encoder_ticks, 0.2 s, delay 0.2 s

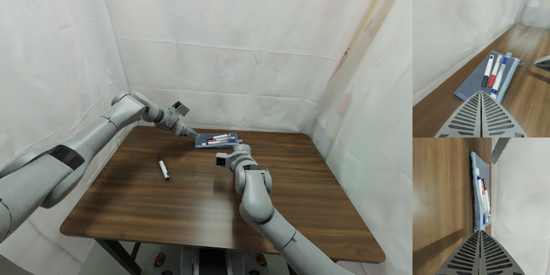R joints -73 -17 -39 -115 -91 -45 44, 458 -118 52, 89 -6 -45, 45 -3 89, 0. L joints 26 31 37 -76 -13 42 -50, 548 61 57, 39 -60 -70, -84 -54 -1, 0. Base. Camera -112 24 567, 78 -1 -62, -1 -100 0
1223,1857,1609,740,1015,1534,2549,0,2348,2398,2474,1186,1897,2531,1478,0,0,0,2048

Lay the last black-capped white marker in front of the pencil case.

1178,1821,1639,677,999,1513,2549,0,2472,2436,2374,975,1861,2651,1592,32,0,0,2048
